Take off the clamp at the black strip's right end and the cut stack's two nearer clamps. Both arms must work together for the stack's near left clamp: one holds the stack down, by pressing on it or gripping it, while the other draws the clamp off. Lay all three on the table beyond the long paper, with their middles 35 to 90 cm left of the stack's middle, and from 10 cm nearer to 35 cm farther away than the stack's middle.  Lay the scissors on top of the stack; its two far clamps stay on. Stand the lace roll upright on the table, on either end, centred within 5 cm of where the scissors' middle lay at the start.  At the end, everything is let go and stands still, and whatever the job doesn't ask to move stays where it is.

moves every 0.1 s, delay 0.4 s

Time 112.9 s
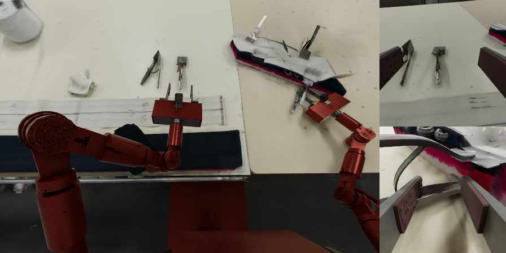C573 R642675359452529583586498550051e650658235 L491634336504531595600506494080e441562268

R497502497
R497501498
R497501498
R497501498
R497501498
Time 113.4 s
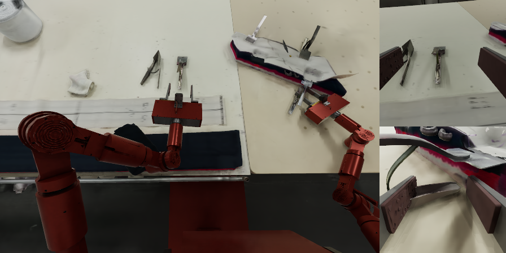C573 R641675358453529583587498550052e649659233 L491634336504531595600506494080e441562268

R497501497
R496501497
R496501498
R497501498
R497501498
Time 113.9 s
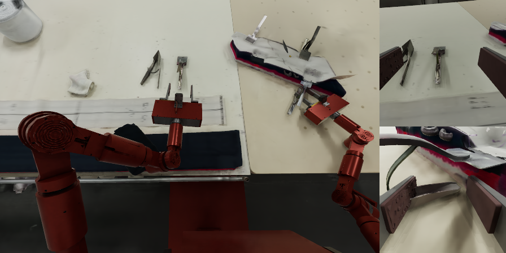C573 R641675357453529583587498550053e648660232 L491634336504531595600506494080e441562268

R498501498
R498502499
R498501499
hold
R499501499
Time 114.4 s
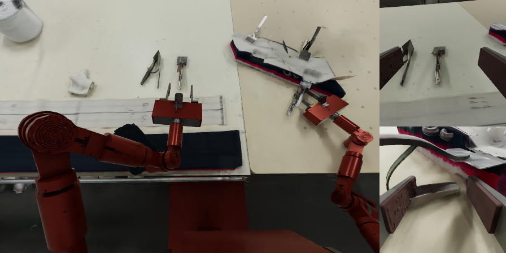C573 R640675357453529583587498550053e648660232 L491634336504531595600506494080e441562268

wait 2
R498501499
R497501498499499501521
R497501497499499501521
R497501497499500500515
R497501497500500500505
R497502497500500500505
R497501497500500500505
R497501497
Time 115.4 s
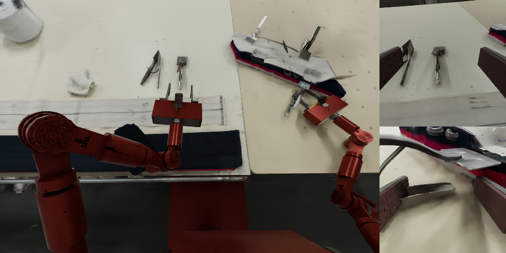C573 R639675356452529583586499550070e648661231 L491634336504531595600506494080e441562268

R497501498
R498502498
R498501497
R497501497
R497502497
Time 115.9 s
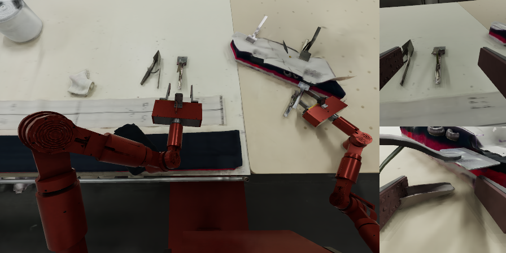C573 R638675355453529583587499550071e647662230 L491634336504531595600506494080e441562268

R497502497
R497501497
R497501498
R497502498
R498501499
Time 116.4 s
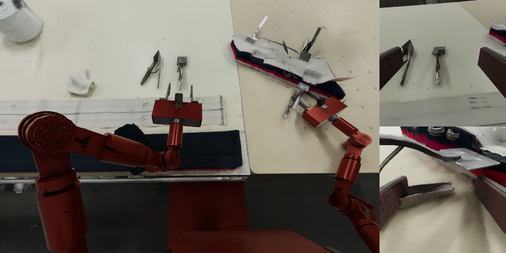C573 R638674354453529583587499550071e646662229 L491634336504531595600506494080e441562268

R498501499
R499501499
R499501499
R498501499
R498502499
R498501499
R498501498499499500522
R497502497499499500522
R497501498500500500512
R498501498
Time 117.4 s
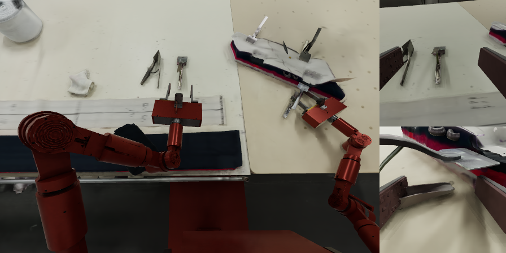C573 R637675354453529583587499549072e646663228 L491634336504531595600506494080e441562268

R498500498
R498500498
R498500498
R497500498
R498500498
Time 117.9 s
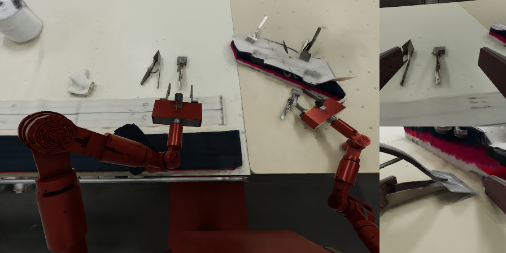C573 R636675353452529583587500550094e646663227 L491634336504531595600506494080e441562268

R498501498
R498500498
R498500498
hold
hold
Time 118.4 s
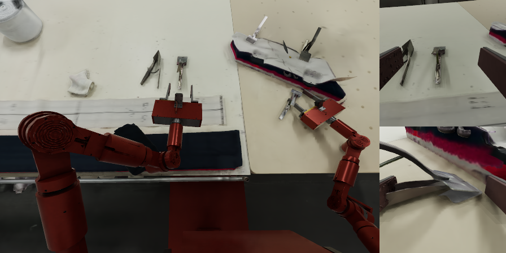C573 R635675352452529583587500550094e645664226 L491634336504531595600506494080e441562268

hold
hold
R508498490e503502493
R525494471e509505481
R528495466e510505478
R516499482e506503487
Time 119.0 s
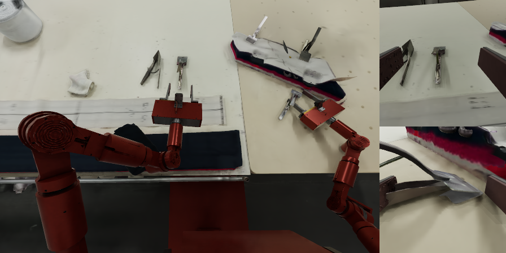C573 R635675351452529583587500550094e645664225 L491634336504531595600506494080e441562268

R504500496
hold
hold
hold
R498495498e500500500
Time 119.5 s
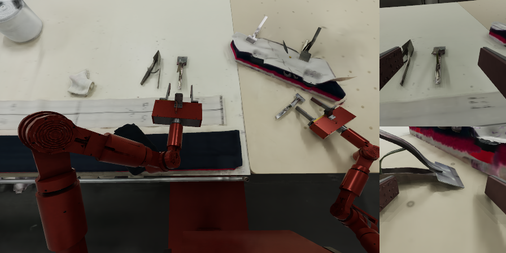C573 R643675341452531582586499551094e648665219 L491634336504531595600506494080e441562268

R492482494500497501500e503499502
R484467488499493500500e506496506
R479458480498490499500e509494509
R477454472496489497500e511493510
R476458463494490495500e512492510
R479466457492492492500e512492509
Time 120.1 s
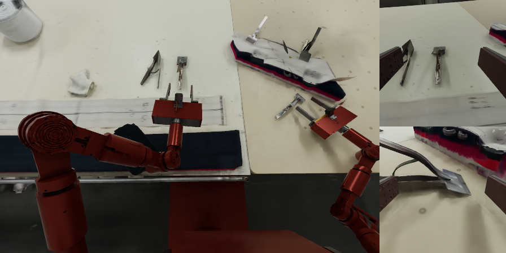C573 R638668338447531579583500555094e649665220 L491634336504531595600506494080e441562268

R484477454489495490500e513491510
R491486455489498489500e513491510
R497493458490501489500e511492508
R502498464491503490500e509493507
R504500473493504492500e507494505
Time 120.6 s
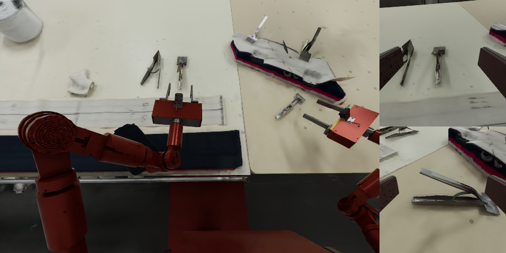C573 R627648318440546565574501568094e655661225 L491634336504531595600506494080e441562268

R503500485496503495500e505496503
R501500495e502498501
hold
hold
hold
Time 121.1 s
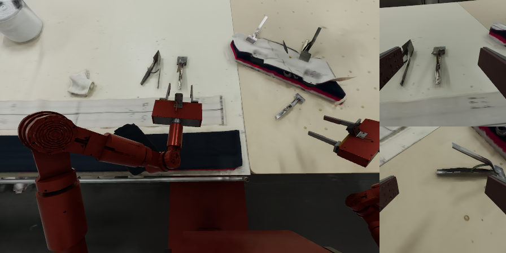C573 R627646302450563559576499565094e659658228 L491634336504531595600506494080e441562268

hold
R499501500499501501500e499500500
R496505502497502501500e498500502
R493510504494504501500e496500505
R489514505491506501500e493499508
R485518507489508501500e490499511
R483521508487510500500e488498513
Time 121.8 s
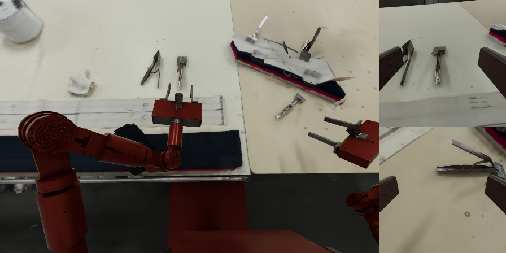C573 R627647301452565559578500563094e659657230 L491634336504531595600506494080e441562268

R482523508487512499500e487498514
R482523509487514498500e486497515
R482523509488516497500e485496516
R483521509489518495500e484495517
R486519509491520493500e484494518
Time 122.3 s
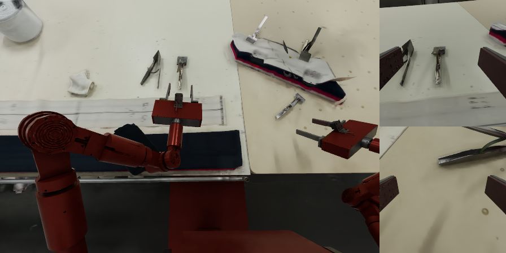C573 R620657305461576551587513547094e654657235 L491634336504531595600506494080e441562268

R488515510494521493500e484493517
R491511511498521492500e484493516
R493507512501521491500e484492516
R496502513504522491500e485491516
R498497513507521492500e486491515
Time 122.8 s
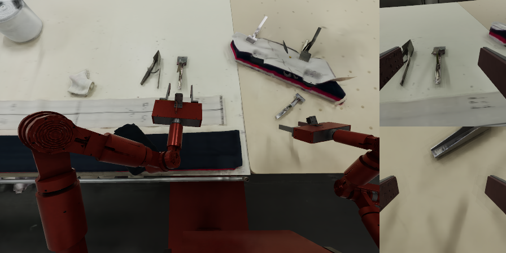C573 R613667309483587546598511515094e647655242 L491634336504531595600506494080e441562268

R499493513510519492500e487491514
R499489513512518493500e487491513
R499486512513516494500e488491512
R500485511513513495500e490491510
R500485510512511496500e492492508
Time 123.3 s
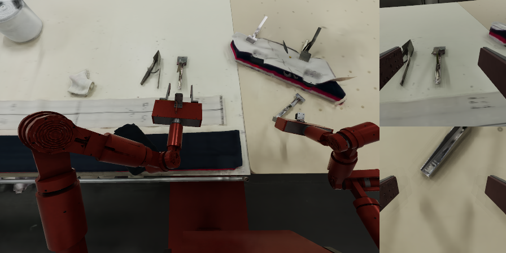C573 R611669316519583553596496472094e639650251 L491634336504531595600506494080e441562268

R500487508511509497500e493494507
R499490505508506498500e495495505
R499494503505503499500e497497503
R499497501e499499501
hold
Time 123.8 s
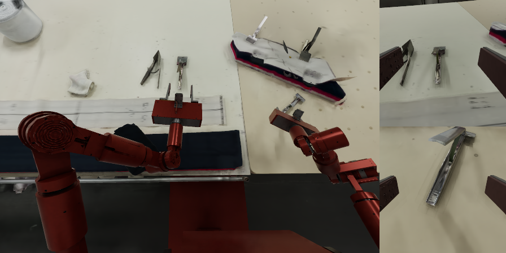C573 R611662321539567563586498449094e634646256 L491634336504531595600506494080e441562268

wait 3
R500517506500501500500e501504496
R502549516500504500500e503513488
R504557516499504500500e503515486
R503530506e502508493
R500507501
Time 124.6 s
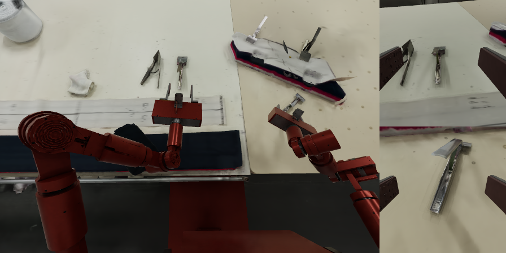C573 R610662323542564565584500446094e633646256 L491634336504531595600506494080e441562268

R500506502
R500502500
hold
hold
R500502500
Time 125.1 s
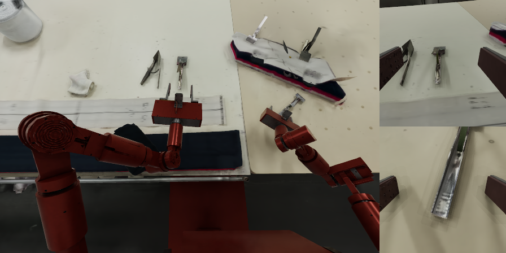C573 R611676327544564563582499443094e634649253 L491634336504531595600506494080e441562268

R500503500
R500500500
R500500500
R500500499
hold
R500499499
hold
R500500500500500500460
R500500500500500500460
R499500500500500500460
R500500500500500500460
R500499500500500500460
R500500500500500500469
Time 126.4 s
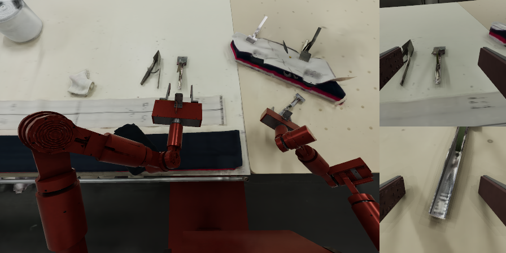C573 R611676327544564563582499443070e634649253 L491634336504531595600506494080e441562268

R500500500500499499481
R500500500500499499484
R500500500500500500484
R500500500500500500484
hold
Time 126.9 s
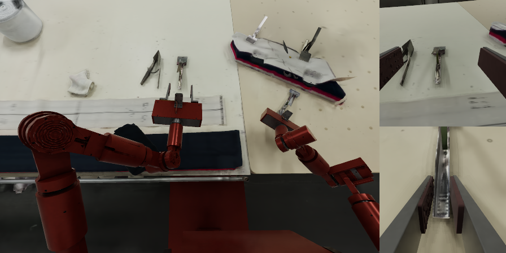C573 R612676327544564563582500442017e634649253 L491634336504531595600506494080e441562268

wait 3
R487479503500495500490
R474458505500490500490
R469449507500488500490
R470450507500487500490e481483514
R470449507501487501490e478484511
R470451506501488501490
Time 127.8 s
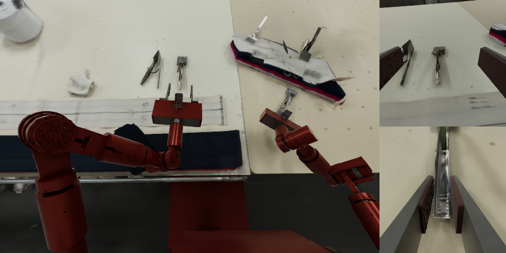C573 R608671327541565564585499447016e633647254 L491634336504531595600506494080e441562268

R482471504500494501490
R495491501e493497501
hold
hold
hold
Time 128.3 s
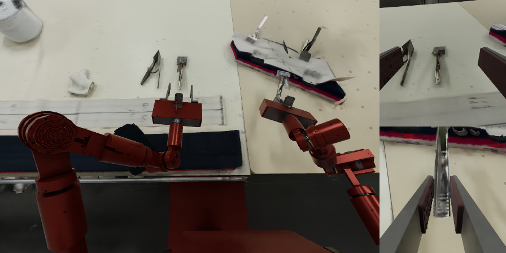C573 R591645331524565572595500469016e624638262 L491634336504531595600506494080e441562268

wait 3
R499500502500499499490e500500500
R495500507500497499490e498500500
R489501514499495500490e496499500
R483502520498492500490e493498500
R478503525498490500490e491498500
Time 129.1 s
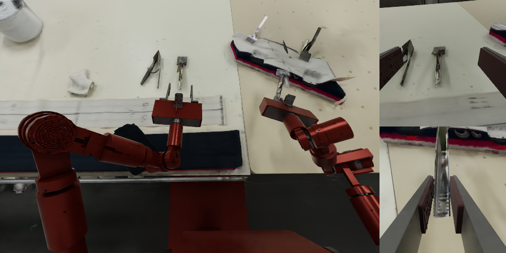C573 R592646331525565571595499468016e622637262 L491634336504531595600506494080e441562268

R474504530498488500490e490497500
R470506533499486500490e488497500
R467508534499485500490e487496500
R464510534499484501490e485495500
R461511534500484502490e485495500
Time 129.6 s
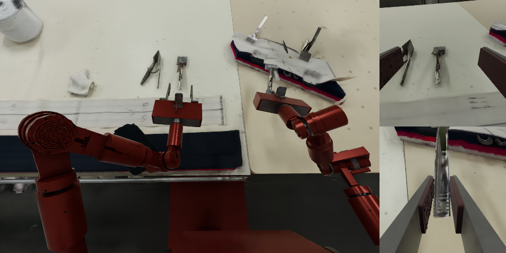C573 R582647342514567573599497484016e619636263 L491634336504531595600506494080e441562268

R460513533501484502490e484495499
R460514530502484503490e484495499
R461516527503485503490e485495498
R462516523504487503490e484495498
R463517519504488504490e484494498
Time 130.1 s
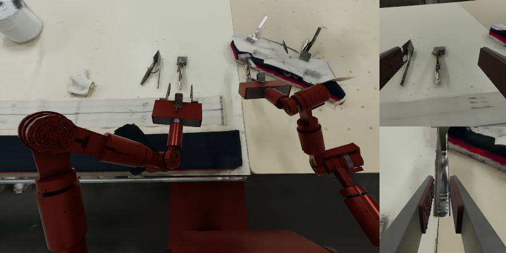C573 R565652359494568573599498510016e612634262 L491634336504531595600506494080e441562268

R466518516504489503490e485494498
R469517512505491503490e486494498
R471517509505493503490e487495497
R475517506504495502490e488495498
R479514503504496501490e489495498
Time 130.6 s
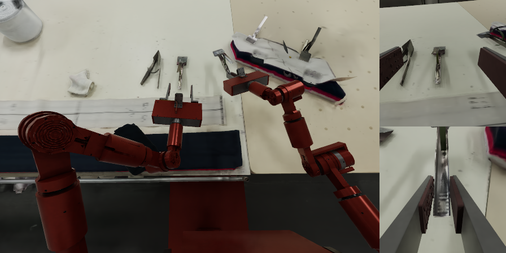C573 R545663373471562572593501537016e604631261 L491634336504531595600506494080e441562268

R483513501504496501490e491497497
R487511500503497501490e493498498
R491508499e495498499
R494504499501499500490e497499499
R498501500e499500499
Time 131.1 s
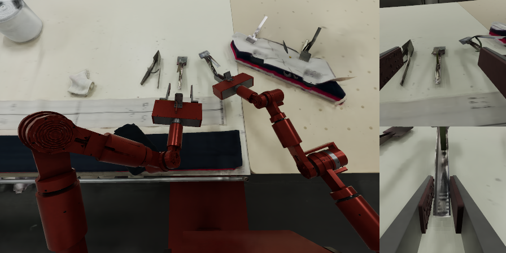C573 R533671375462556574589500546016e598629260 L491634336504531595600506494080e441562268

hold
hold
hold
hold
R500501500
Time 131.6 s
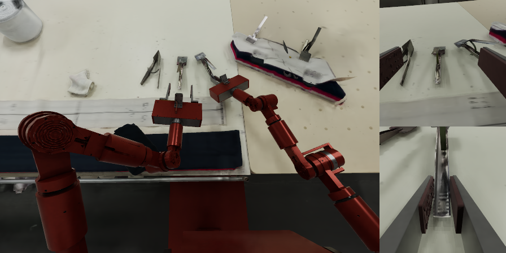C573 R530674375460554574588500548016e596628260 L491634336504531595600506494080e441562268

R500502500
hold
R500502500
R499502500
R500503500
R500502500
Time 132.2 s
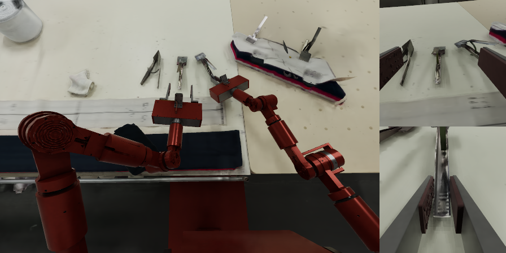C573 R530675375460554574588500548016e596628260 L491634336504531595600506494080e441562268

R500502500
R500503500
R500503500
R499502500
R499502500
